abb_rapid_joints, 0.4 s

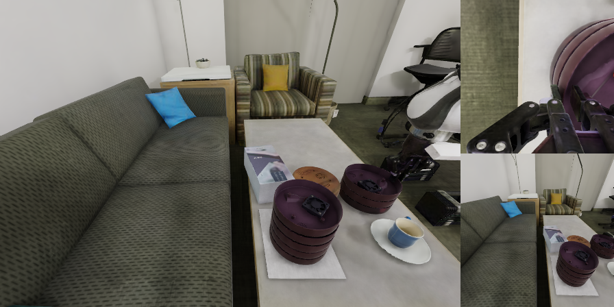R joints -15 79 -1 -70 11 150 -16, 646 -171 99, 0 8 -100, 17 98 8, 18. Camera 264 472 547, 82 -13 -55, -17 -98 -3
MoveAbsJ [-14.9,79.3,-0.7,-70.2,10.9,150.0,-16.1], vmax, fine, tool0;
g_MoveTo 17.7;

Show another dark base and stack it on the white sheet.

MoveAbsJ [-14.8,81.4,-0.8,-67.3,10.9,149.8,-15.7], vmax, fine, tool0;
